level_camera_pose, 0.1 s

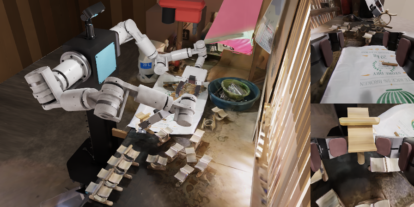R -35 977 1236, -40 73 56, 79 -3 61, 24. L 197 980 1508, -35 25 -90, -93 -3 36, 101. Camera 1161, 0 56 83, 100 0 0
R491744559460573556579497561024 L549745627465525410407497536101

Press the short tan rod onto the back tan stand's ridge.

R484753554450574545565497576013
